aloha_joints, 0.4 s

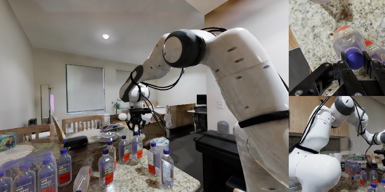R joints 27 20 -39 -106 15 120 10, 609 -94 200, -2 1 -100, 46 89 0, 31. Camera 26 404 455, 71 -71 0, -71 -71 -3
[0.467, 0.346, -0.687, -1.856, 0.266, 2.101, 0.170, 0.35]

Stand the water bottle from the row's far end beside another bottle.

[0.617, 0.097, -0.710, -2.118, 0.077, 2.200, 0.389, 0.00]
